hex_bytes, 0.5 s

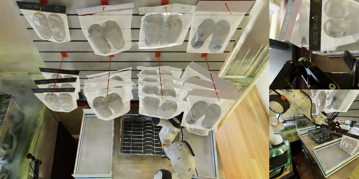R 350 1304 731, 65 62 45, -9 64 -76, 66. Camera 1504, 0 80 59, 100 0 0

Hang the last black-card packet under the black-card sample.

7CA767A597DB844807350
